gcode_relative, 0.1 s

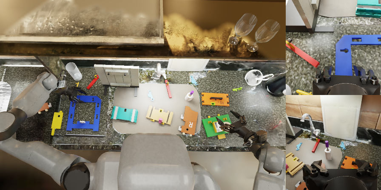R 297 -440 230, 74 33 -59, 40 -92 -3, 89. L 446 358 15, 0 -50 -86, -100 1 0, 60. Camera 50 -5 1217, 33 -1 -94, 1 -100 1

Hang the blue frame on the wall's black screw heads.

T2 G91 G1 X-0.3 Y-0.2 Z-1.4 A0.0 B0.0 C0.0 S58.9
